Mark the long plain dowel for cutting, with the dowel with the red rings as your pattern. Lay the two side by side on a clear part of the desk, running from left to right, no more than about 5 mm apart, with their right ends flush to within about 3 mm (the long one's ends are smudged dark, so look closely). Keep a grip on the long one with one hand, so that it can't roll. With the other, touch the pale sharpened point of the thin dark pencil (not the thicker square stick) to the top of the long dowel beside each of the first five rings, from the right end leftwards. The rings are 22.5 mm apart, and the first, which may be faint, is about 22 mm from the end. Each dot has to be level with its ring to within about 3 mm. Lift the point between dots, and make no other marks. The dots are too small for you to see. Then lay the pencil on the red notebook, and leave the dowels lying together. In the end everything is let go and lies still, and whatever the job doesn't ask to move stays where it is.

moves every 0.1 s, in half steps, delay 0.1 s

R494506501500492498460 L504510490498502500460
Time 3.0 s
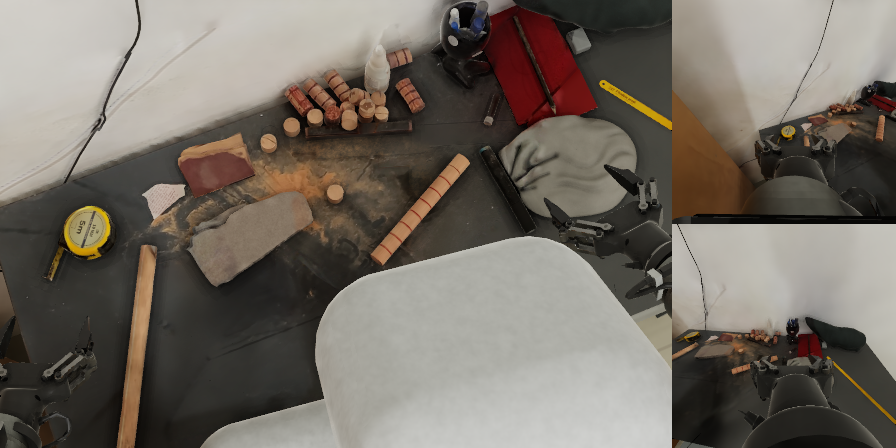C575 R573793340460558571587500549090e625726200 L413792297502558582600498499090e449749156

R487510502501484496460 L508522479496506499460
R475524506499468494468 L516548454492512501468e491446470
R464532508499454492486 L521568437489516502487e488432465
R459538513500446488500 L526586421486514502500
R457538515500444486500 L529588418486512502500
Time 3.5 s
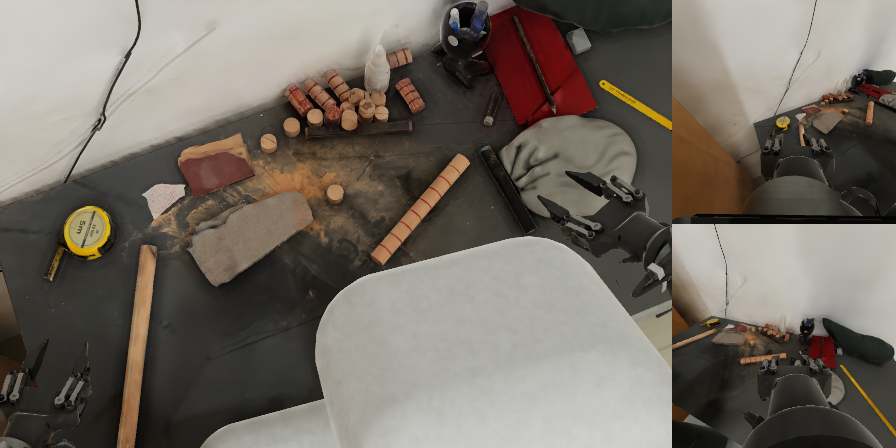C575 R566799340444560557569496573048e634724214 L417804286509562578599499489049e450740151

R453538514498442487500 L531588416488504500500
R453540514498442487500 L531590416490496500500
R454540516500442486500 L530586420490490500500
R453540514500442486500 L530580424492488499500e531458485
R455540512500440486500 L524556445494492499500e506462489
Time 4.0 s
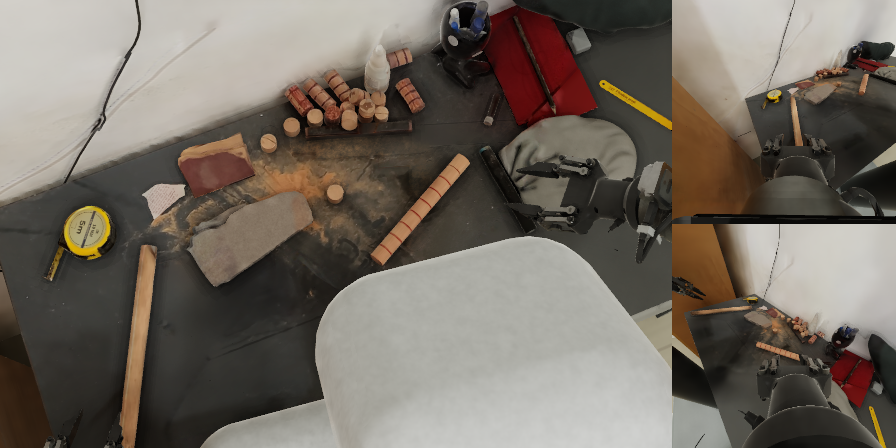C575 R554808342430567524525492596048e645718251 L424824267506568573600501492049e457731147

R457540513500440486500 L520542457494496499500
R459538513499442484500 L509518483
R461540512499440482500 L504508490e480484497
R464542508501438482500 Le470482497
R465550502499440482500
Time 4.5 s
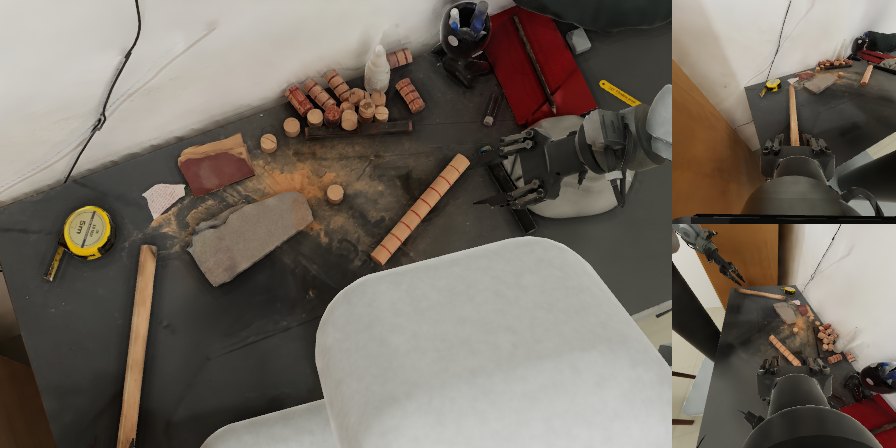C575 R543816345433574489475491596048e637700299 L426829262504570572600500494049e457726145

R461548501499440482500
R459544505499440484500
R458540507498444486500 Le478490498
R458540507500446486500 Le476488498
R467530504500460490500
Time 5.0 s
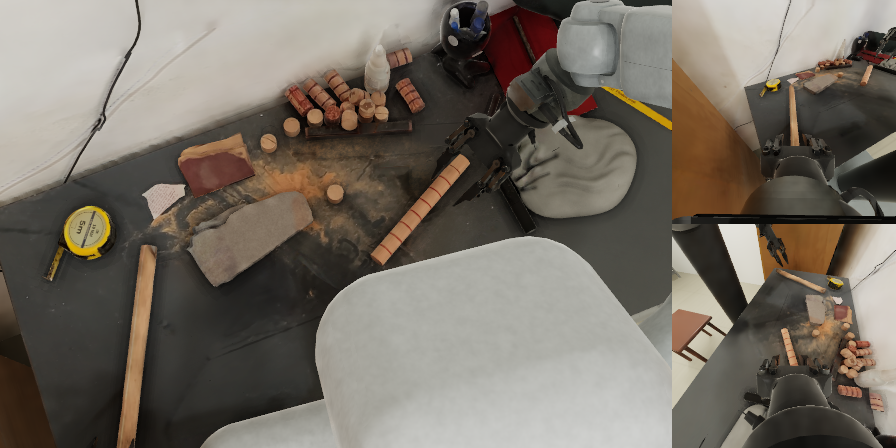C575 R535825346453580463435497576048e612694328 L426829262505570572600500494049e454724145

R475520504499472494500
R489512502501488496500
R493506503e498510502
Re507508497
hold
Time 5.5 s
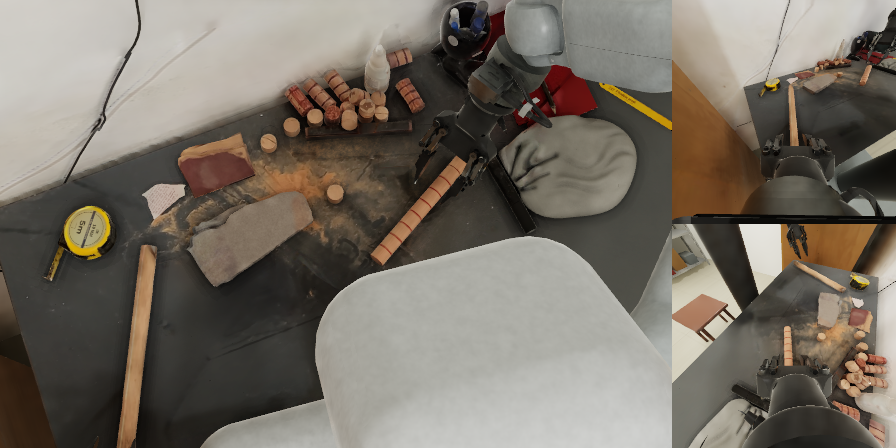C575 R531829347463582456424500565048e600697336 L426829262505570572600500493049e453724145

hold
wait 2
R499508496 L501508506
R499516496 L502514511
R495532491 L503530519
R492544490 L504542523
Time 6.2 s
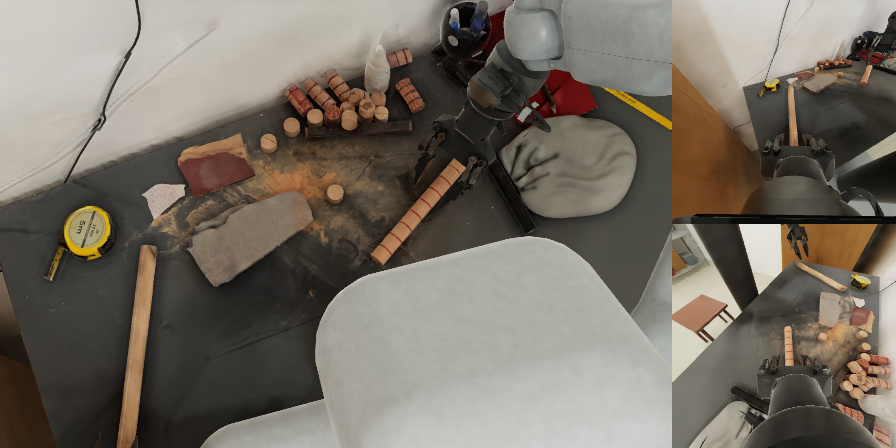C575 R531832346463582457424500565048e600700336 L427832264505570572600500493049e452727146

R492546488e493542505 L504544523500498500500
R494544491e495542503 L503542519
R495532495 L500534510
R498526498 L499526506
R496514501 L498518502
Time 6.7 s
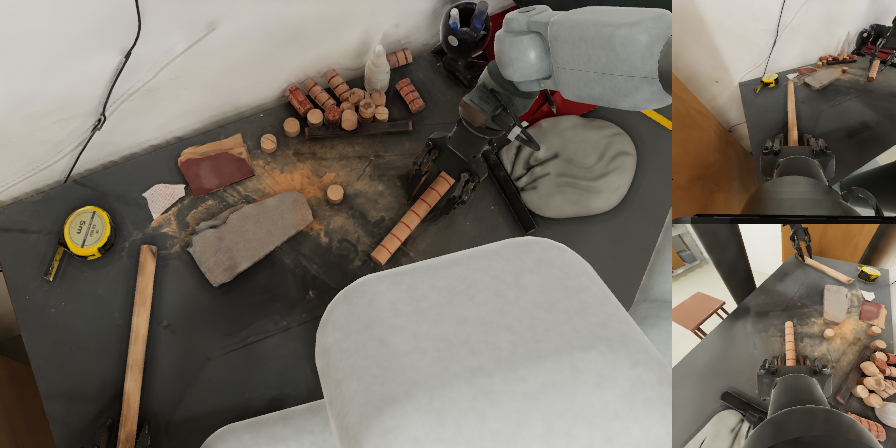C575 R530840343463582456424500565048e599706337 L428840268504569572600500494049e450735148

R498510502 L498510502
R497504504500500500460e507514497 L498506500500500500460
R499502504500500500460e509514495 L498504500500500500460
R499500504500500502462 L500504500498500500462e490498500
R502502502500500500478 L500502500498500502478e490498500
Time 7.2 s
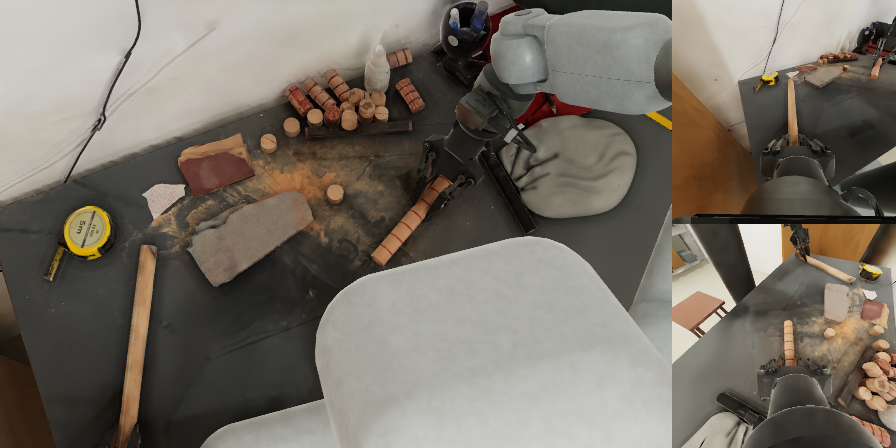C575 R529842343463582456423500564023e599708337 L427842268504569572600500494023e450736149

R502502502500500500478 L500502498500500502478
R502502502500500500478 L500502498500500500478
hold
hold
hold
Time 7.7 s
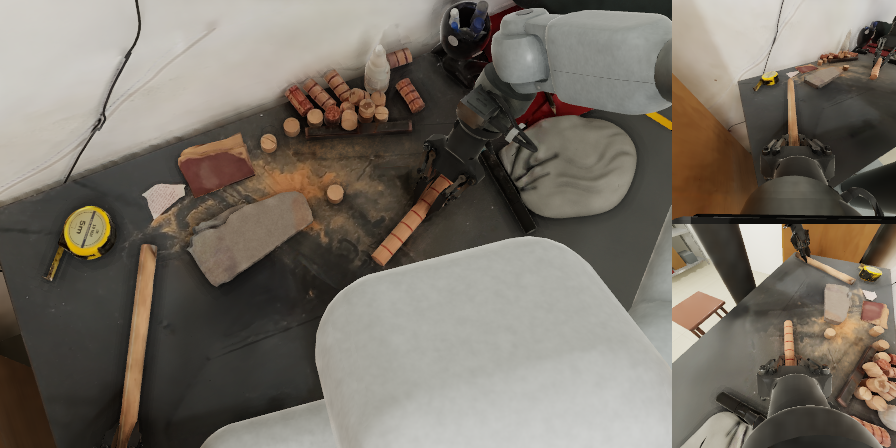C575 R529842343463581455423500564023e600708336 L427842268504569572600500494023e449736149

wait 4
R502482502
R502464502
R495444493502512500490
R493436484502522500490
R491454468499536504490
R490478464499550504490
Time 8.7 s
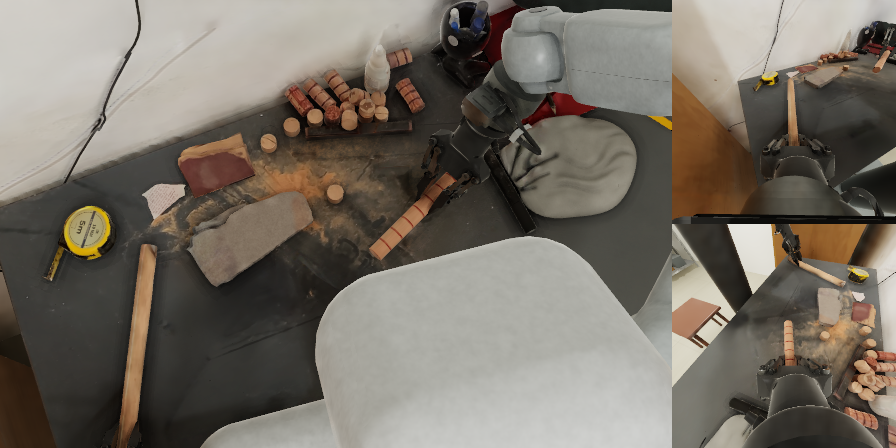C575 R528833342457583463434500576023e609703331 L427842269504570572600500494023e449736149

R495496450497554504490
R491500450497552504490
R493516460497538504490
R493532468497522504490e522528481
R498542479498510502490
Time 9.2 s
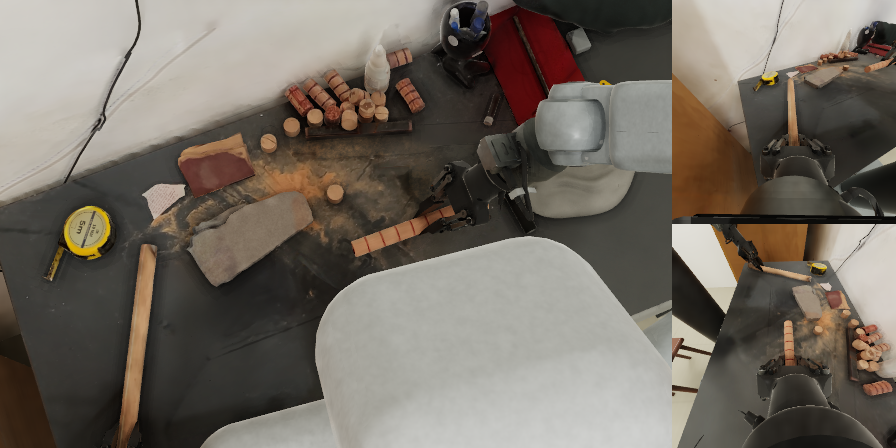C575 R527836335446582481466499594023e622703321 L427842269504570572600500494023e449736149

R495538485
R495524495
R494510497
R494500499500500500523
R496500497500500500523
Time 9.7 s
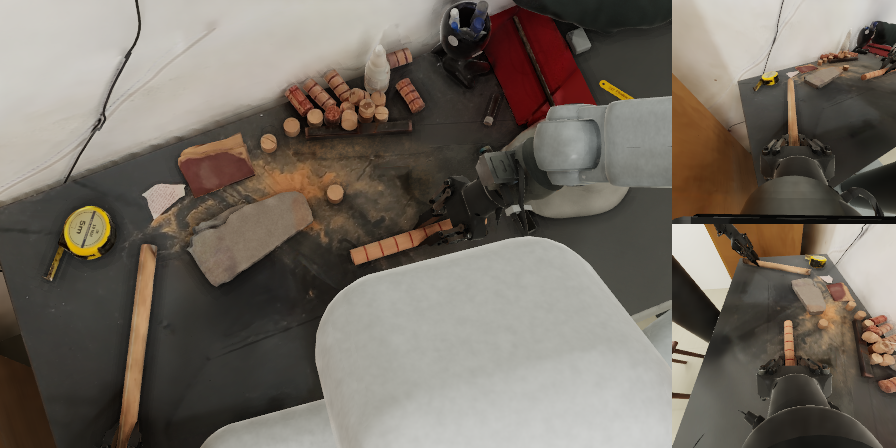C575 R527842334446582482469500595024e621707322 L427842269504570572600500494023e449736149

R496500497500498500520
R497498495500498502507
R501482496
R506466499
R516440513502496498500
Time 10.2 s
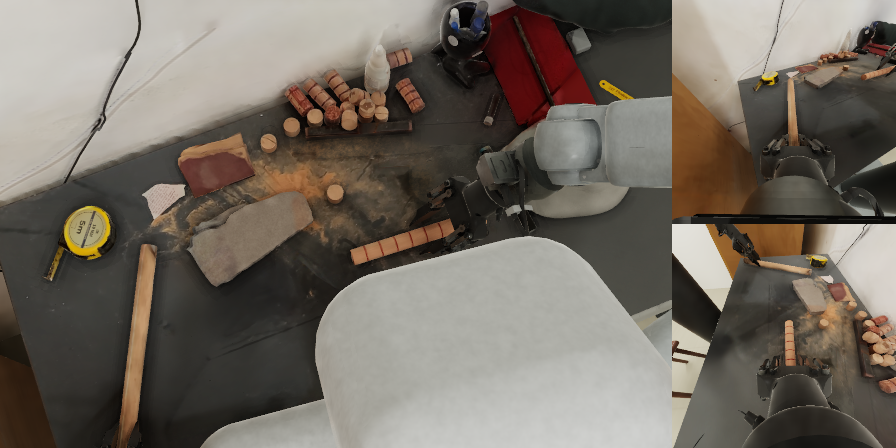C575 R528841333446582482468500595044e622706322 L427842269504570572600500494023e449736149

R524422523506490499500
R532436546515478497485
R540460562522466492485
R546480575527458486489
R545488577527454486500
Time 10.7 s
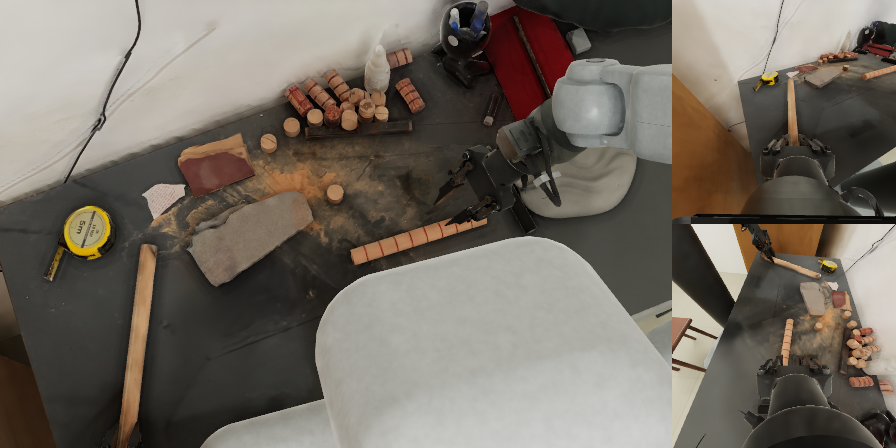C575 R538829343456588481447492584031e625698318 L427842269504570572600500494023e449736149

R546492575527452486500
R546494575527452484500
R546494575527452484500
R546494575525452486500
R550494576522452488500
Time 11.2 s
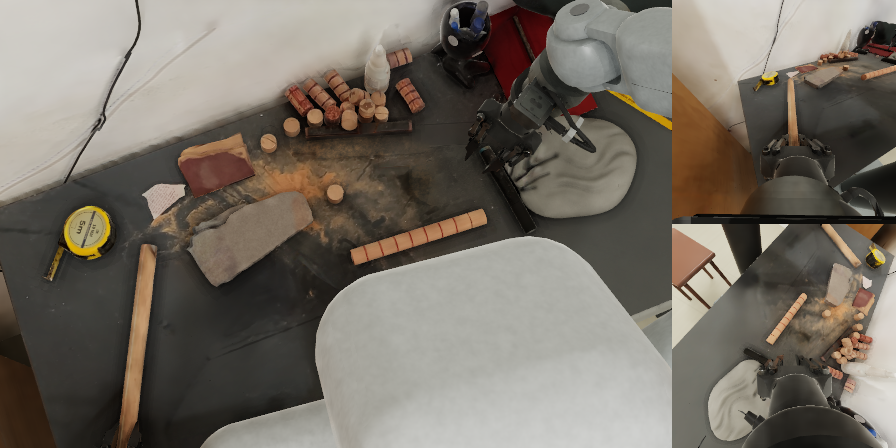C575 R550828360475596487415485550031e619693323 L427842269504570572600500494023e449736149

R551492578522450488500
R551492580520448487500
R551492580519448487500
R553492580518450489500
R551494578518450489500
